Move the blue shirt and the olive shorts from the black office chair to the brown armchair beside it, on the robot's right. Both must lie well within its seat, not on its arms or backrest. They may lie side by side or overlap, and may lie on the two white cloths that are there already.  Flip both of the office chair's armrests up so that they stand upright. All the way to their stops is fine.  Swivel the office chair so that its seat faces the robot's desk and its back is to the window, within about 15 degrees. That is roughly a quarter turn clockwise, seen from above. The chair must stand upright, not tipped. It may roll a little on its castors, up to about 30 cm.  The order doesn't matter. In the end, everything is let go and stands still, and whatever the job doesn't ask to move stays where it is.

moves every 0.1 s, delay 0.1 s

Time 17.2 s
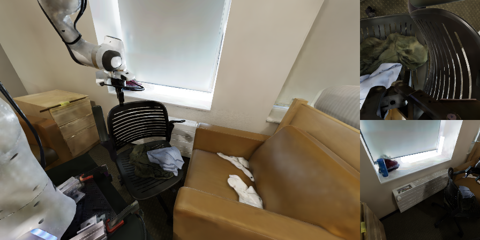C529 R413577427485598516451478584089e420449318

R539497486509503501500
R543498486510503501500
R535498487507503501500
R537500488507502500500
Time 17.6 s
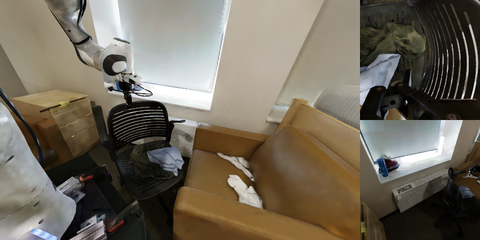C529 R425577425484595526453470583089e421448315

R538501490509502501500
R543502491510503501500
R534502491508502501500
R535504493508502501500
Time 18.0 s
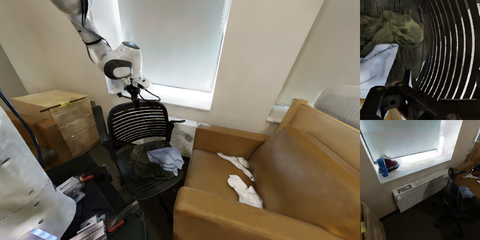C529 R436578423483592534455462581089e422448314

R536507496509502502500
R541510497510503502500
R533511499508502501500
R534514502508502502500
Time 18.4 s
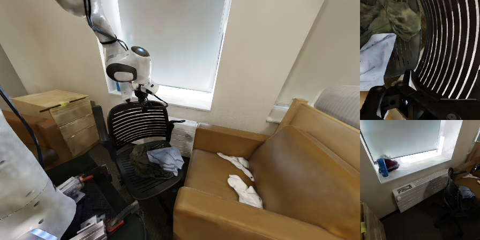C529 R449580420482588544457453577089e426449314

R536515507509502502500
R541517509511503503500
R533514510509502503500
R532517511509502503500
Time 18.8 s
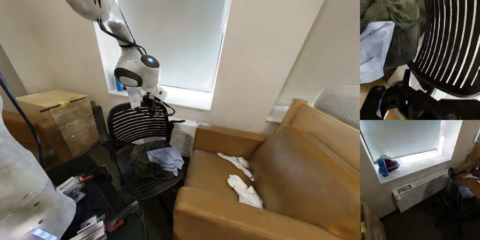C529 R459584420483584551459447574089e431450317

R532518514510501504500
R536520515511502505500
R530517513509501504500
R533519513510502504500
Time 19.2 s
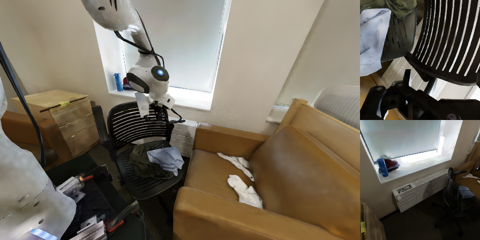C529 R469589421482579558461440570089e438454320

R535520514511502504500
R539521515512502505500
R533518513510502504500
R535519514510502504500
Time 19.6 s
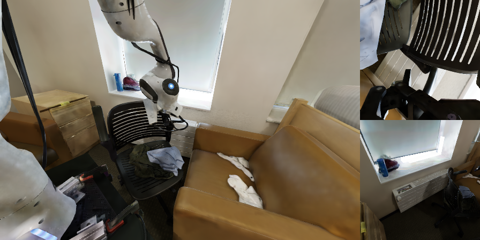C529 R479594422481573566464433564089e447459323

R536519516511502504500
R540520518512502504500
R533516516510502503500
R535516519510502503500
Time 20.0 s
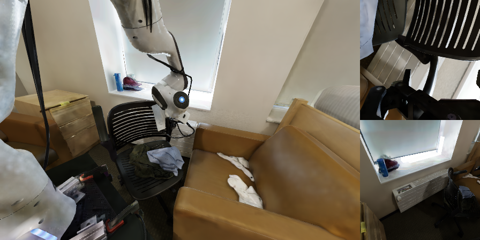C529 R489599425481566572466426558089e456465325

R536515523510502503500
R539514526511502503500
R533513523510502503500
R530512522509502503500
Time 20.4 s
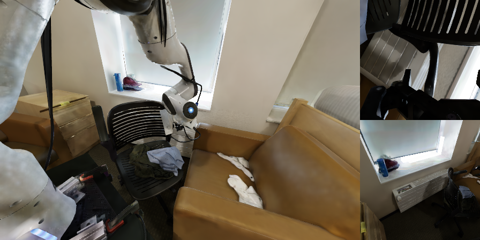C529 R500603430481558579468420551089e464473327

R526510520507502503500
R523507520507502503500
R519505518506501503500
R516505516505501502500
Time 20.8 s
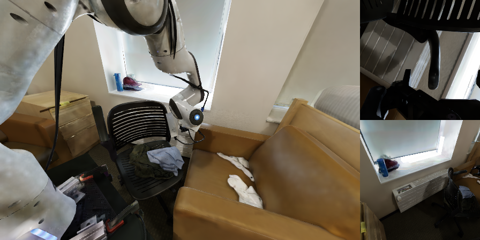C529 R506605433481554582470417548089e469479328

R513504513504501502500
R511504511504500502500
R510503510504500502500
R510503510504500502500
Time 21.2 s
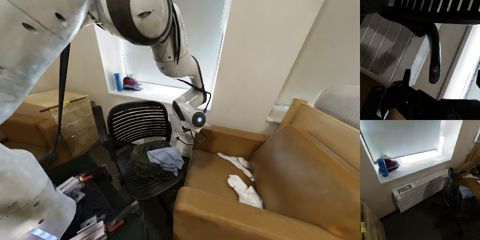C529 R510606437482551584471416545089e471483329

R510503509504500502500
R507503508503500502500
R505503506
R502502504
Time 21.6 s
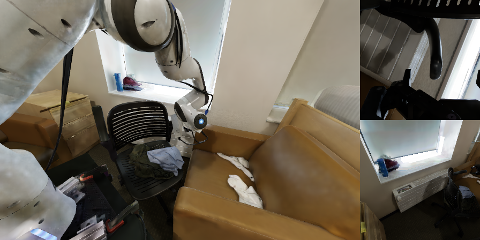C529 R512607438482550585472415544089e472485329

R501501503
R501500503
R500500503
R500501502
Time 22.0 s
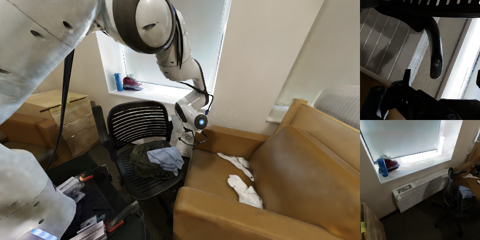C529 R513607439482549585472414543089e473486329

hold
hold
hold
hold
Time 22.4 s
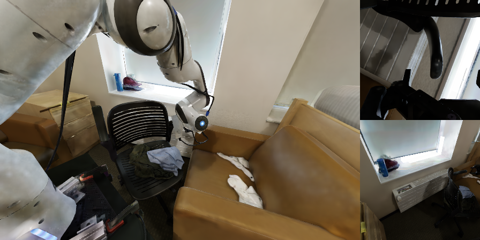C529 R513607439481548586472414542089e473487330

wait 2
R497507513
R495514525
R494520534
R497520529
